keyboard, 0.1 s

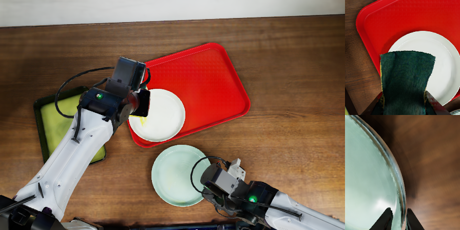R 101 851 97, -31 93 19, 78 36 -51, 13. L -104 706 325, 6 87 48, 99 0 -12, 35. Camera 889, 0 93 37, 100 0 0

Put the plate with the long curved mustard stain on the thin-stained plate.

R> d1 z17 L> x6
